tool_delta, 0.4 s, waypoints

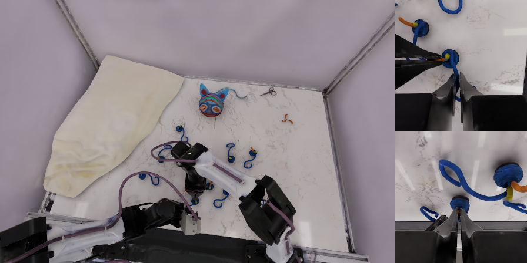R -2 825 138, -1 99 -14, 100 -1 -8, 4. L -31 824 94, 75 62 22, -5 38 -92, 5. Camera 864, 1 90 44, 100 -1 0

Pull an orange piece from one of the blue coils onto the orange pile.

R496501472500500500496 L498500500500498500495
